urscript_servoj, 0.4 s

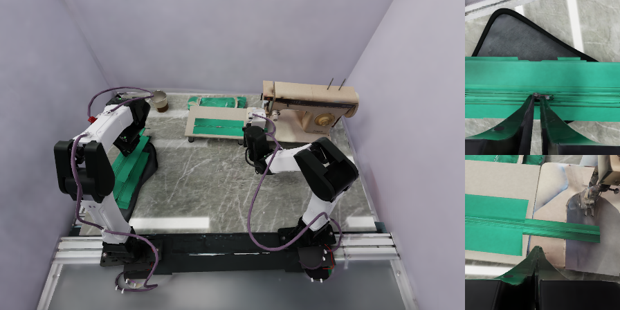R joints 30 101 41 39 31 11, 419 -151 100, 95 -4 -29, -4 -100 1, 0. L joints -8 110 89 -76 -42 -81, 342 339 127, 3 66 -75, 94 -26 -19, 10. Camera -134 -8 861, 51 -7 -86, -9 -100 2
servoj([0.5255, 1.7673, 0.7148, 0.6740, 0.5398, 0.1857]) # right
rq_move(255) # right
servoj([-0.1462, 1.9147, 1.5587, -1.3304, -0.7252, -1.4153]) # left
rq_move(226) # left

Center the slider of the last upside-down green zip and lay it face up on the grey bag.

servoj([0.5166, 1.8252, 0.7127, 0.7342, 0.5340, 0.1861]) # right
servoj([-0.1327, 1.7847, 1.2688, -1.0644, -0.7065, -1.3844]) # left
rq_move(255) # left
